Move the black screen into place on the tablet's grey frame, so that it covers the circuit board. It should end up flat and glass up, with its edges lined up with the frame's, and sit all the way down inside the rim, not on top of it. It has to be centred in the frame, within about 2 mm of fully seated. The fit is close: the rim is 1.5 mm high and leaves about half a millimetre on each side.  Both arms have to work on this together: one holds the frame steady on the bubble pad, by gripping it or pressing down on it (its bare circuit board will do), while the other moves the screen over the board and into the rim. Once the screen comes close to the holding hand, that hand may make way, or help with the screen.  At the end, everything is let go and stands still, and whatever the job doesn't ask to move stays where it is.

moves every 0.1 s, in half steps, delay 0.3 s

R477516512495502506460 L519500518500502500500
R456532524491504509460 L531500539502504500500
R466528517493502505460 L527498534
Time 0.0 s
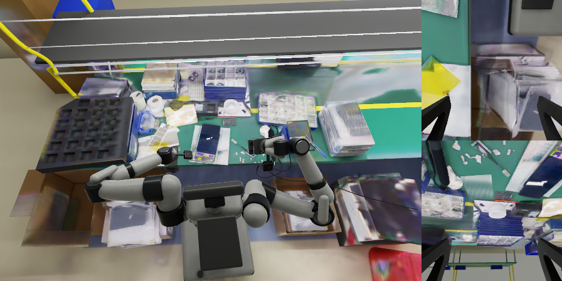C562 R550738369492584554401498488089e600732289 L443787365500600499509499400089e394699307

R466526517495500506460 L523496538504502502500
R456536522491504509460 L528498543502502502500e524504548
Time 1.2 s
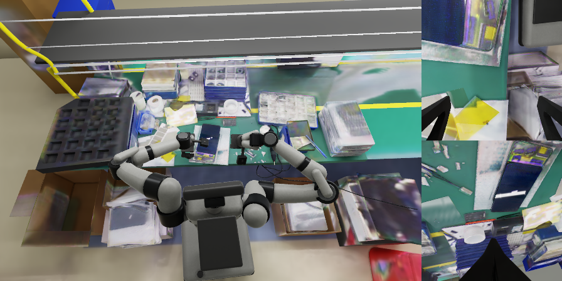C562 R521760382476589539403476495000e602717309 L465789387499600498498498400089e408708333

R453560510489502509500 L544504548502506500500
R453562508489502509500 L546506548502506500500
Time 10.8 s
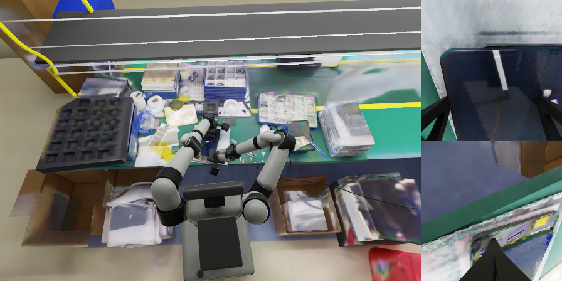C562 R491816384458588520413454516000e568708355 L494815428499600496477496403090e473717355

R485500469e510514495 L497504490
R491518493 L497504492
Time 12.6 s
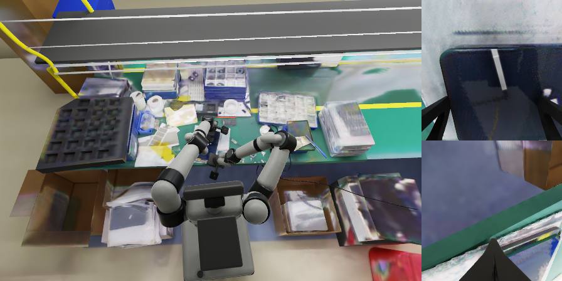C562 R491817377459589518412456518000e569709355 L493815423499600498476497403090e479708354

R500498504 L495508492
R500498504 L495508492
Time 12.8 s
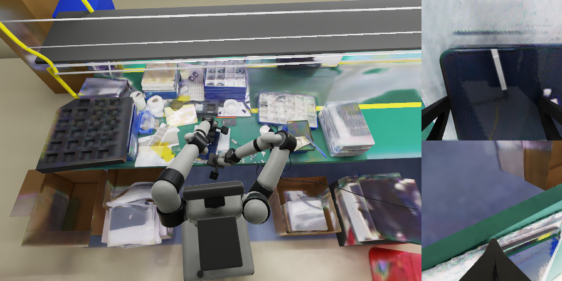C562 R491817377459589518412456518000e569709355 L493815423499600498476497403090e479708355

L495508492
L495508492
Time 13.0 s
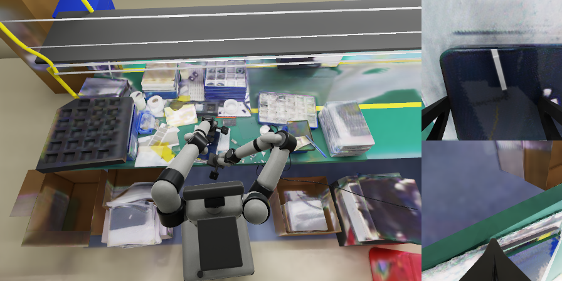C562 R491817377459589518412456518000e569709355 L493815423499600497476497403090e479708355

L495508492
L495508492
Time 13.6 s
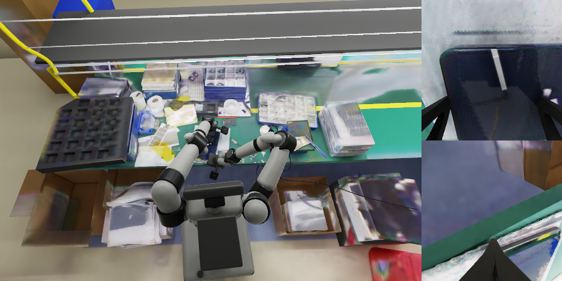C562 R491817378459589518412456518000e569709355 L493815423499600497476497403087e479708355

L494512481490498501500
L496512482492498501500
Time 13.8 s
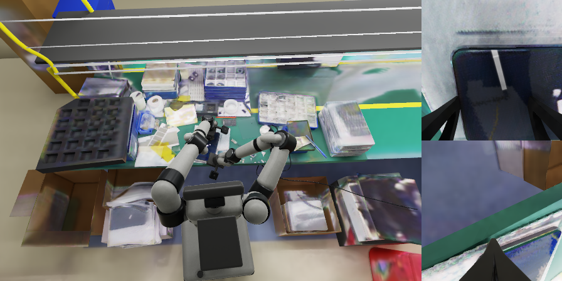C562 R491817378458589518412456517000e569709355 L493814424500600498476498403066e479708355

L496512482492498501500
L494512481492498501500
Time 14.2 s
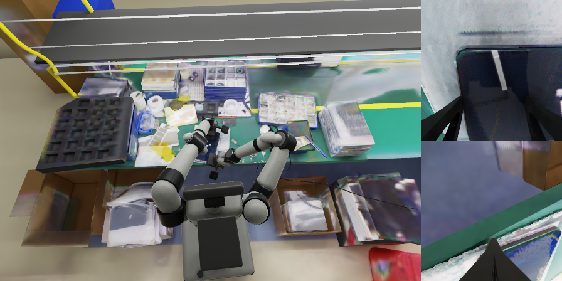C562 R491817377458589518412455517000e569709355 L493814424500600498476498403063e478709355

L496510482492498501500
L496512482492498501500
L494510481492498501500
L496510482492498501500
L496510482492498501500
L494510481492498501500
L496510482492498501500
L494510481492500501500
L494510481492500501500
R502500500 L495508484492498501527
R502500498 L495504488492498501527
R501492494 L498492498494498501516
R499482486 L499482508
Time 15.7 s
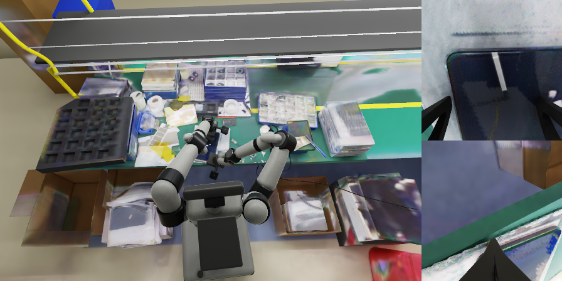C562 R491816378459589520412455517000e569708355 L493815423499600495476495403089e478709355

R498466482 L502460520
R500492482 L505472516
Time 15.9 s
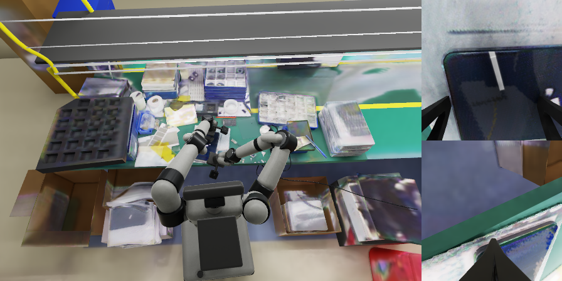C562 R491814379459589521412455517000e569707354 L492815422499600493476493403089e478709355

R500508478494498499500 L503486508
R500508476492498499500 L504490504
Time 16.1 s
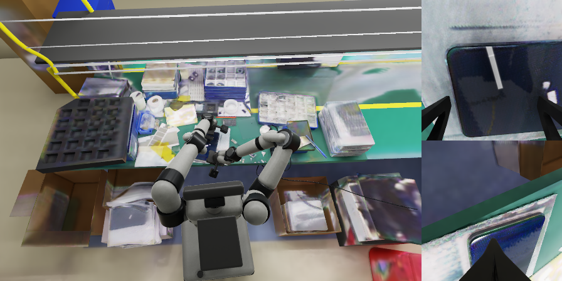C562 R491808379459588522412455517000e571703353 L492812423498600493477492403089e478708355

R500508476492498499500 L504490504
R500508476494498499500 L504490504
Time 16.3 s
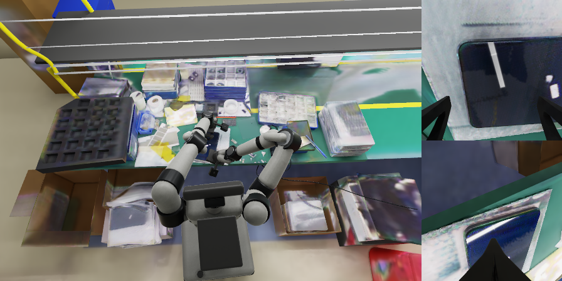C562 R491807380459588523412455516000e571702353 L492810425498600494476493403089e478707355

R500506482 L502494504
R499504488 L502494504
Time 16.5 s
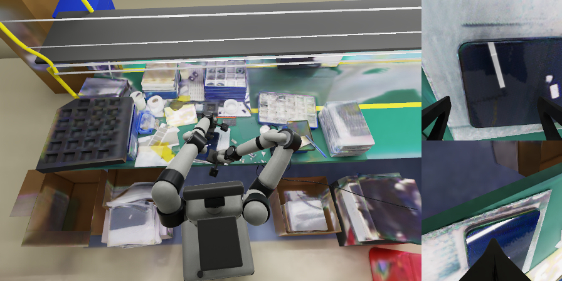C562 R491807379459588522412455517000e571702353 L492810425498600493476493403089e478707355

L502496504
hold
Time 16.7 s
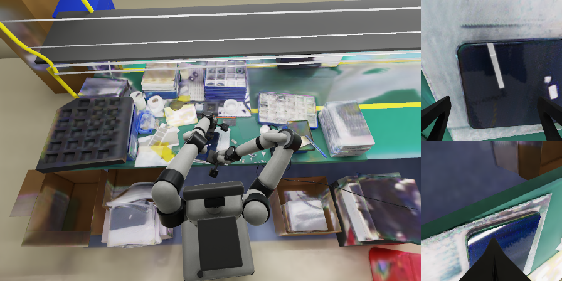C562 R491808378459589520412455517000e571702353 L492810424498600493477493403089e478707355

hold
hold
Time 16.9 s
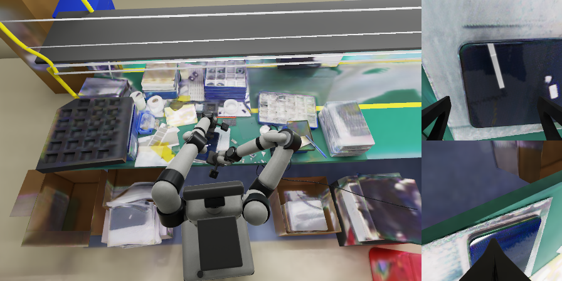C562 R491808377459589520412455517000e571703353 L493809425498600493477493403089e478707355

R504476502498500500540 L501472510
R508452505498500500540 L504444522
R509436515502500500540 L507424535
R508432519504500500540 L509426533
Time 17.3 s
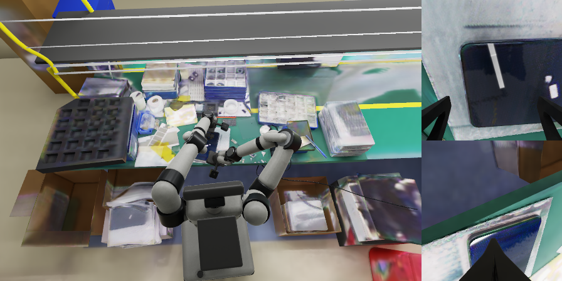C562 R491808376459589519412456517004e572702353 L493809425498600493477493403089e478706355

R503458510502500500540 L503460516
R501482508502500500535 L497486506
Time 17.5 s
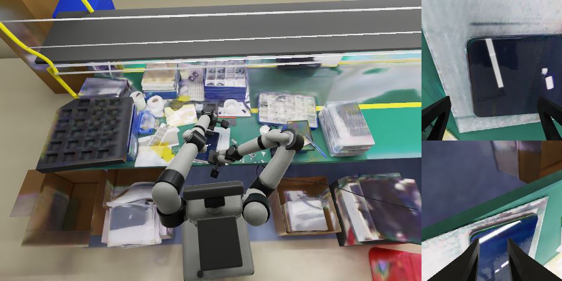C562 R492803376459589518412456518034e573699351 L493803427498600493477492403089e478704355

R500498502500500500518
R500498502500500500506 L498504498
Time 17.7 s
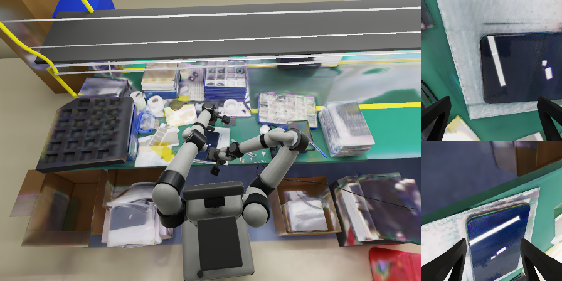C562 R493797378459589519412456518071e575695349 L494795431498600494477494403089e478702355

L498504498
L496504498
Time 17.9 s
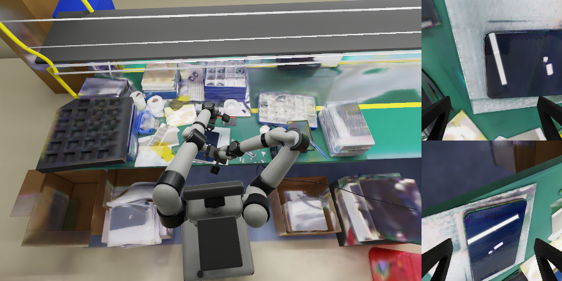C562 R493797378459589519412456518088e575694349 L494795431498600494477494403089e478701354

L498504498
hold
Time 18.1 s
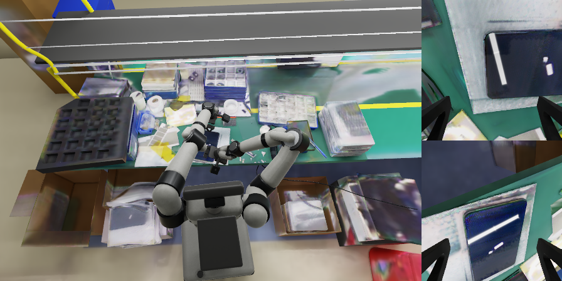C562 R493797378459589519412456518088e575694349 L494795431498600494477494403089e478701354

hold
hold
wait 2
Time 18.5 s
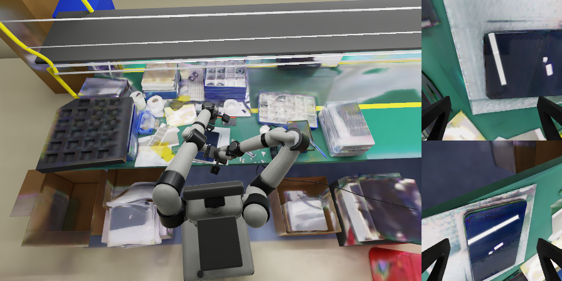C562 R493797378459589519412456518088e575694349 L494795431498600494477494403089e478702355

hold
hold
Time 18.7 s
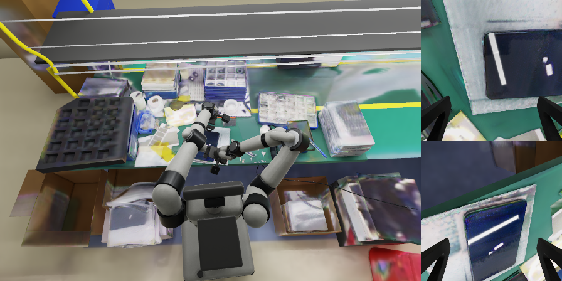C562 R493797378459589519412456518088e575694349 L494795431498600494477494403089e478702355

hold
hold
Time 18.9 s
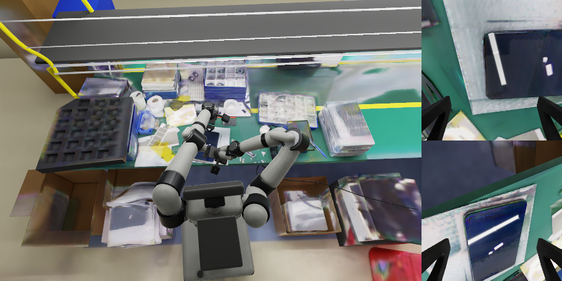C562 R493797378459589519412456518088e575694349 L494795431498600494477494403089e478702355

hold
hold
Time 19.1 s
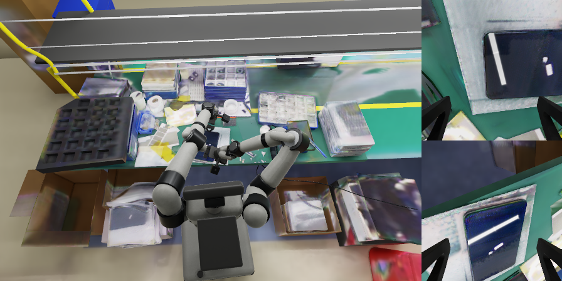C562 R493797378459589519412456518088e575694349 L494795431498600494477494403089e478702355

hold
hold
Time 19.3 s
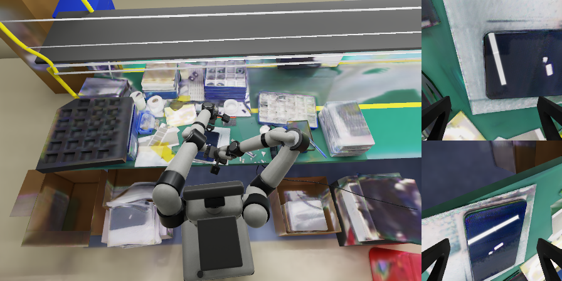C562 R493797378459589519412456518088e575694349 L494795431498600494477494403089e478702355

hold
hold
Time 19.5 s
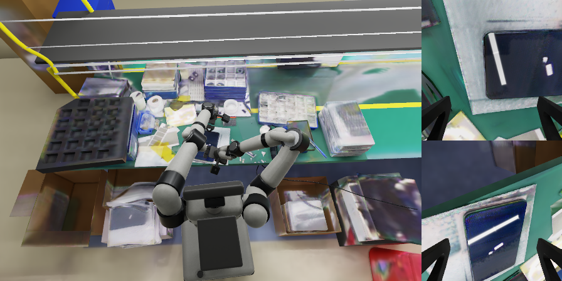C562 R493797378459589519412456518088e575694349 L494795431498600494477494403089e478702355

done
